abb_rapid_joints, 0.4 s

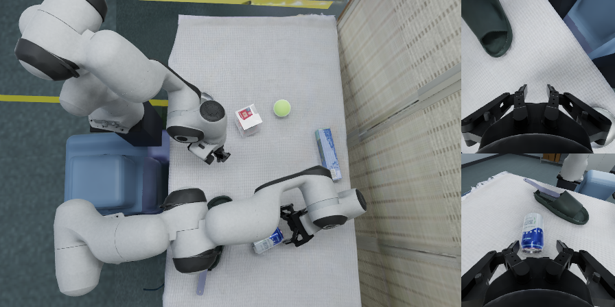R joints 8 64 0 -52 -12 73 116, 595 -222 67, -64 -29 -71, -45 89 5, 84. L joints -24 1 -4 -155 -29 157 81, 358 53 78, -4 -19 -98, -80 59 -8, 45. Camera 426 -173 1243, 0 19 -98, 100 -1 -1
T_ROB_R: MoveAbsJ [8.2,64.2,-0.2,-51.8,-11.6,72.6,115.7], vmax, fine, tool0;
T_ROB_R: g_MoveTo 84.1;
T_ROB_L: MoveAbsJ [-23.9,1.4,-3.6,-155.3,-29.5,157.2,81.3], vmax, fine, tool0;
T_ROB_L: g_MoveTo 44.6;

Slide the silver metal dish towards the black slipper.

T_ROB_R: MoveAbsJ [8.2,66.2,-1.5,-46.6,-12.5,69.7,116.6], vmax, fine, tool0;
T_ROB_L: MoveAbsJ [-12.3,-8.8,2.5,-166.8,-3.3,158.0,89.8], vmax, fine, tool0;
